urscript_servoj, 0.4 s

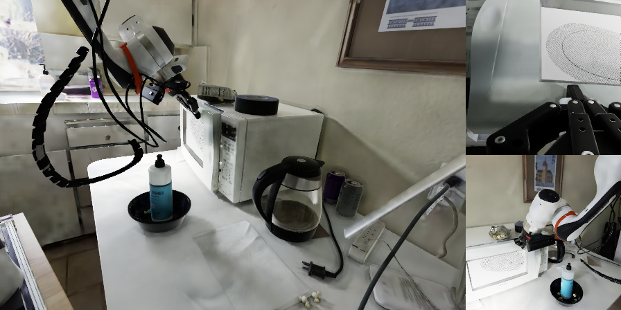R joints -1 3 15 -130 -63 159 82, 618 144 281, 61 -15 -78, 25 97 1, 0. Camera 70 -513 465, 70 61 -36, 67 -74 7
servoj([-0.0180, 0.0588, 0.2615, -2.2738, -1.0936, 2.7782, 1.4277])
rq_move(255)

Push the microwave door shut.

servoj([-0.0160, 0.0653, 0.2561, -2.2664, -1.0926, 2.7812, 1.4193])
